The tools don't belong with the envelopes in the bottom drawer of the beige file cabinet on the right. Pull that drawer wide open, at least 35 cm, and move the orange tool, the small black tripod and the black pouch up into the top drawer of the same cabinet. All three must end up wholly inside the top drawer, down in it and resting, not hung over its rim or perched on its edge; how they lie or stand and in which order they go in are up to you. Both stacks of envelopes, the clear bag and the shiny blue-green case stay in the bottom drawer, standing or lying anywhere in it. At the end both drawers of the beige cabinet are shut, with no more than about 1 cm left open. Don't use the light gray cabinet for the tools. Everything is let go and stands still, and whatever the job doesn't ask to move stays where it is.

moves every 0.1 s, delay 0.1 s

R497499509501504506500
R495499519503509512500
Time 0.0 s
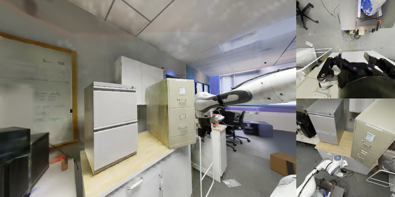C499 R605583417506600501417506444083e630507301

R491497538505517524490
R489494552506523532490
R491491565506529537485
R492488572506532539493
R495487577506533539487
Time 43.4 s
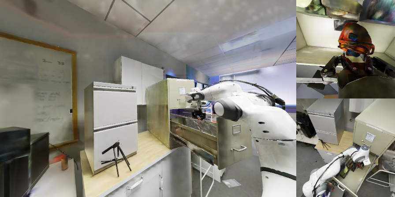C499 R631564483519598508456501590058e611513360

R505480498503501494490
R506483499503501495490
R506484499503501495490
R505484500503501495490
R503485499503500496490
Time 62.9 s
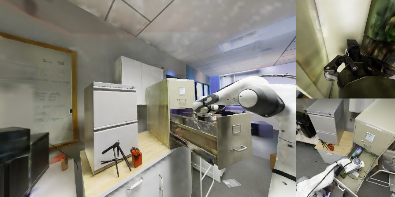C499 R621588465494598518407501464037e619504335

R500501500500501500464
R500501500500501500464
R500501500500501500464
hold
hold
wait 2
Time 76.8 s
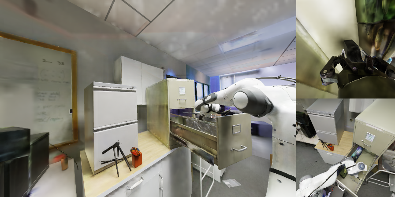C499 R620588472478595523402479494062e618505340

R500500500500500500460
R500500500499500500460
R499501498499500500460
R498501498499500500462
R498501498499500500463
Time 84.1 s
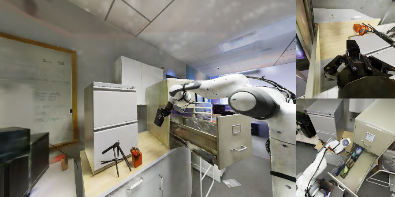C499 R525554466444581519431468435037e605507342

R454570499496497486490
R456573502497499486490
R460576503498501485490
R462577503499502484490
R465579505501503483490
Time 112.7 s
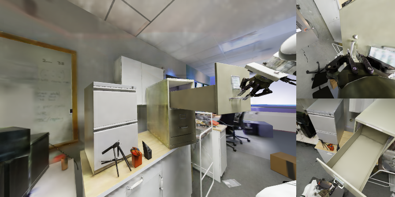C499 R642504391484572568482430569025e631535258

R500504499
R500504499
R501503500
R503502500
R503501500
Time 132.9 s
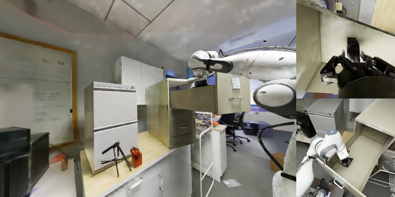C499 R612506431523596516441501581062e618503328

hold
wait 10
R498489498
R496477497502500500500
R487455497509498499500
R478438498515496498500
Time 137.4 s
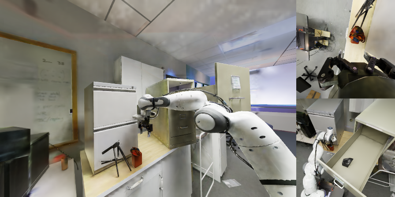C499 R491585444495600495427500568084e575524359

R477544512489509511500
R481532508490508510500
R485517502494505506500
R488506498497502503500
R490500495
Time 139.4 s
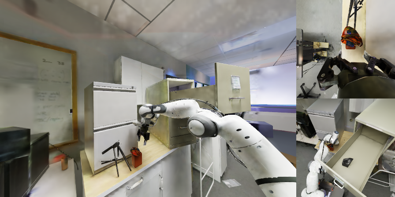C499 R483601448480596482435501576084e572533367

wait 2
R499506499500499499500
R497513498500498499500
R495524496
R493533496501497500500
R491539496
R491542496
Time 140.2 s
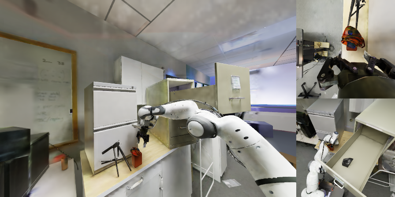C499 R481608446482597481434503575084e571534367

R491538494
R491533493
R492525493501498502500
R493519495501498502500
R495511497501498503500
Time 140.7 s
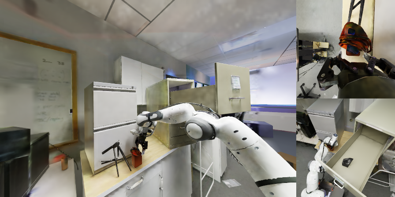C499 R479619444483597481434503575084e569536367

R496507499502499503500
R497504500502499503500
R497503499501498503500
R498502498501498502500
R498502498501498502500
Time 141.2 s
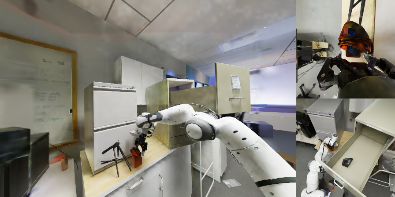C499 R478621444483597482434503575084e568536367

R499502499
hold
R502499499
R502497499
R502496499
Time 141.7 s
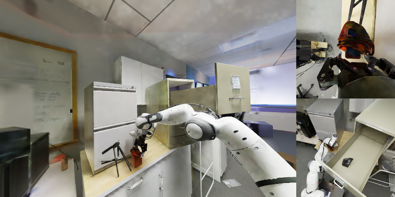C499 R477622444482597483433501574084e568536367

R502497500
hold
hold
hold
hold
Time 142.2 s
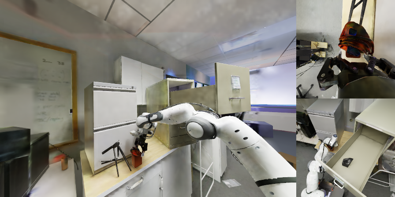C499 R478621444482597482433501574084e569535367

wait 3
R499501500500500500460
R499501500500500500460
R499501501500500500460
R499501501500500500460
R499501501500500500460
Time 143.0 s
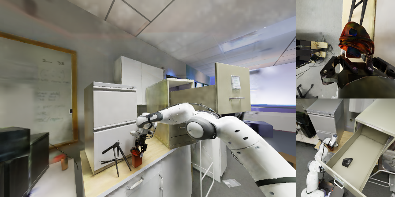C499 R477621444481597482433501574060e569535367

R500501500500500500460
R500501500500500500460
R500501500500500500460
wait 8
R500491500
R500482500499501500490
R503464501505496497490
R507446502510491493490
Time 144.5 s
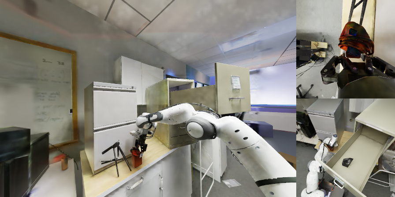C499 R478621444482597483432501574058e569534366

R508432498513486493490
R507423493513483494490
R507428489510484496490
R509438488507486497490
R508456492504491498490
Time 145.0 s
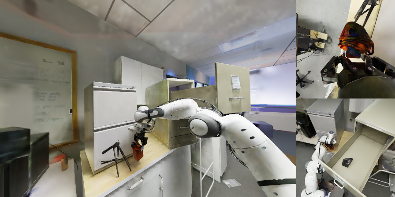C499 R480605443491599493421497561058e570530362

R507470497503495499490
R505479500502497499490
R504482500
R503482499
R502482500
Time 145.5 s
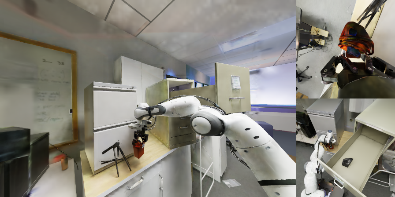C499 R481601442493600494417497556058e571528360

R501482500
R500484499
R500489499
R500496500
hold
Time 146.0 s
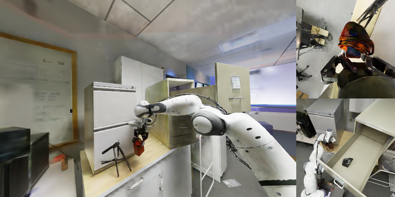C499 R482595441493600496417497555058e572527360

R500504501
R499504501
R499504501
R499504501
R499504501
R499502501
hold
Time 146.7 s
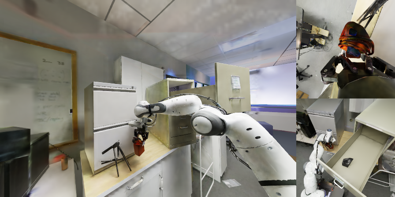C499 R482596441494600495417497555058e572527360

hold
R499499501
R503486495502495500490
R507472489503489499490
R516451477503481499490
R524433464502475499490
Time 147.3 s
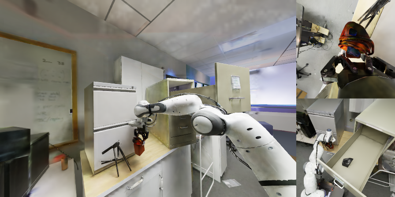C499 R483594441495600497414497550058e573526359

R533422455499471500490
R540419452497470502490
R545421453495470504490
R548425457494470506490
R549428462495470507490
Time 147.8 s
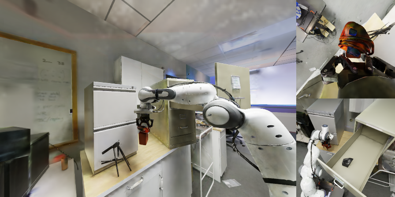C499 R494565428495600495402496518058e581516351

R548429465496470509490
R547429469500471509490
R546427472503472509490
R545426475506474509490
R545425477509475508490
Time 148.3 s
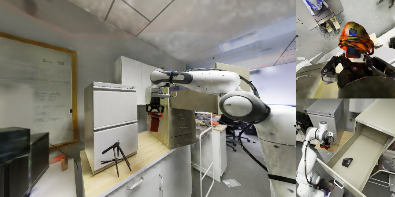C499 R515535418490599495403489479058e595508342

R547426480512476507490
R548427484515477506490
R551428488518479504490
R553429491521481503490
R554430493523483502490
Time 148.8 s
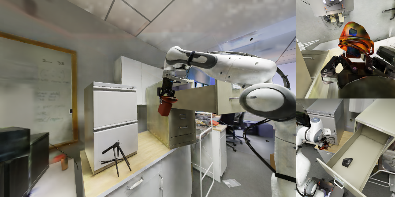C499 R532509413482598508412488453058e605504333

R555430495524484500490
R557431497526486498490
R557432499527487497490
R558433501528489494490
R558433504529490493490
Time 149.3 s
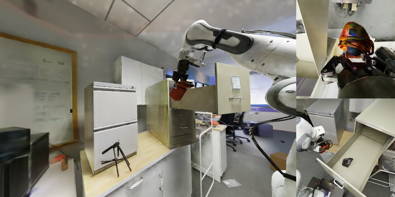C499 R555483409480592534422506438058e615503322

R560435510529492490490
R561437514528493487490
R566447521524493481490
R570456526521494477490
R573475534512492471490
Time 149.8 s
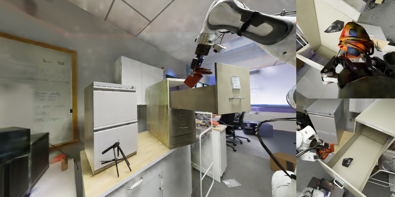C499 R582462408488580559431536438058e622503314

R576490539504491467490
R575510539493489466490
R573525536484488465490
R563542527473487469490
R553553519466487473490
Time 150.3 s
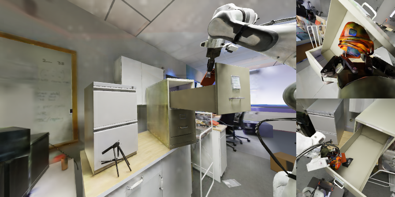C499 R613465415512583555457554428058e621503318

R531563509460489481490
R513569503457492487490
R496567501463500495490
R485564502470508501490
R485551504481510502490
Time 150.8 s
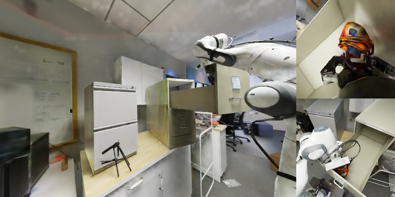C499 R624491414527596507470516406058e615504332

R489541502488511502490
R491536499492509503490
R495526500496505503490
R496518500500502502490
R495513501502501503490
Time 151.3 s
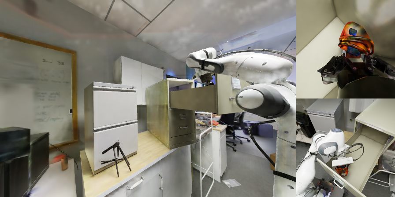C499 R622504414527596489460501408058e613504336

R495509502503500503490
R493507503503500502490
R493505505503499502490
R492505506503499502490
R491504507503499501490
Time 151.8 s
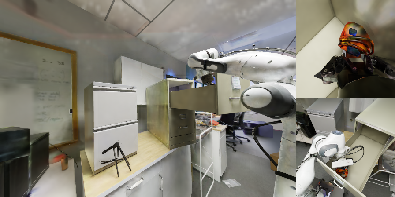C499 R623505413526596489460500409058e615504333

R491504507
R493503505
R495502503
hold
hold
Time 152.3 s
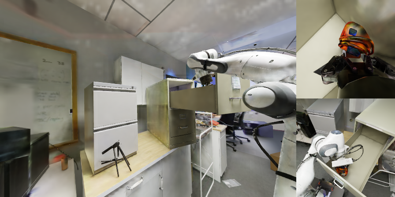C499 R620506415525596491460502408058e615504332

hold
hold
hold
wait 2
R501500501500500500526
R501500501500500500526
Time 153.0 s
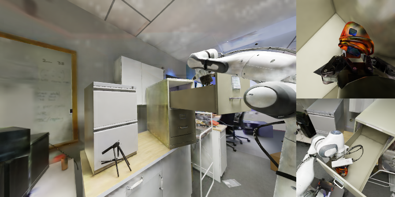C499 R620506414525596491460502408058e615504331

R500500501500500500526
R500501500499500500519
R500502500499500500510
R500502500
R500502500
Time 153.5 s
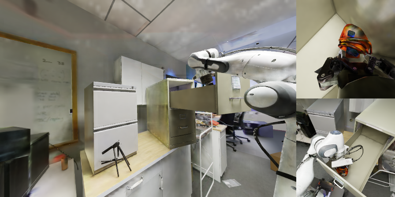C499 R621506414525597492460503408084e615504331

R500502500
R500502500
R500502500
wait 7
R497492500
R494484502
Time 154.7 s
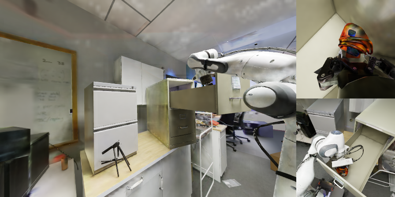C499 R620506415525596491460502408084e615504332

R494460515513502494500
R495439529525503489500
R486424540535499488500
R474417545541494490500
R455422543540488498500
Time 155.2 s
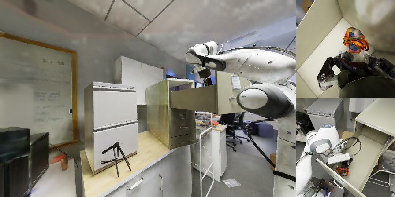C499 R618491421531594512462524411084e612504335

R442428536537484504500
R429447525528481509500
R420463517520478513500
R412489509510477514500
R411508504502476513500
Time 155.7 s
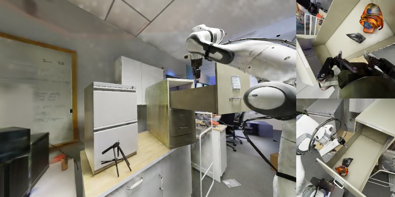C499 R590470432511584554481555419084e610504332

R413527500496478511500
R415538496492479510500
R419546493490480509494
R422550490489480508494
R424554488489481508494
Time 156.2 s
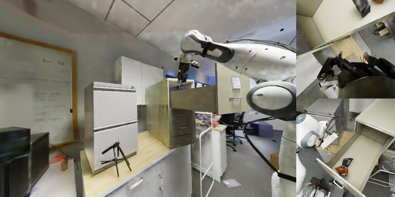C499 R561481432488588545496545411080e609504331

R426555487489482508500
R428557486489483508500
R430558485489483508500
R430558485489484508495
R429559485489485509495
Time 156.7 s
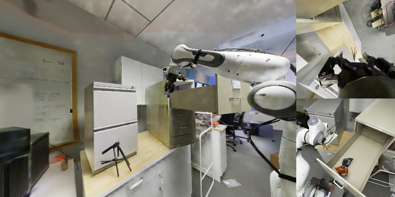C499 R533502428470592525511529405076e609504331

R429560486489486509494
R428560487490487510500
R428561488491489511500
R428560488491491511500
R429561487491492511500
